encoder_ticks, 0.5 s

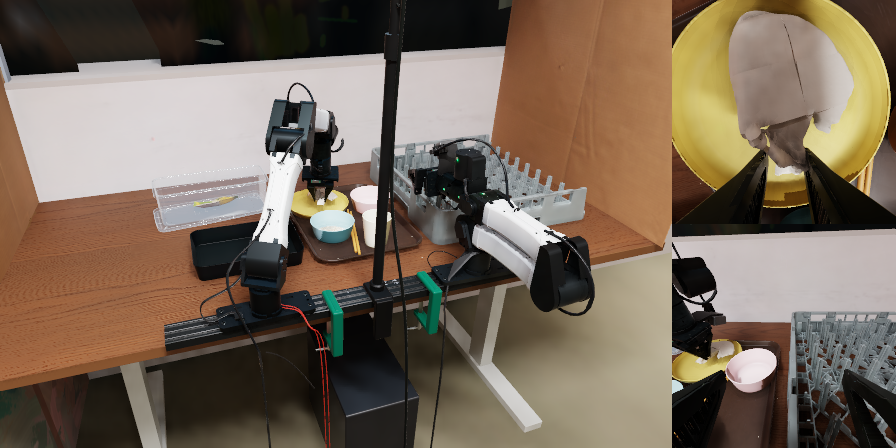R joints 6 0 1 -5 1 1, 243 -234 179, 100 7 -7, 7 -100 -1, 91. L joints -32 135 114 -60 -3 -13, 432 0 52, 17 -3 -98, -31 -95 -2, 26. Camera -823 367 688, 83 -27 -49, -31 -95 0
2112,2047,2059,1990,2057,2064,91,1684,3583,3346,1362,2017,1900,26

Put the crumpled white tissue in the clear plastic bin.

2112,2047,2059,1990,2057,2064,91,1708,3531,3486,1252,2046,2119,21
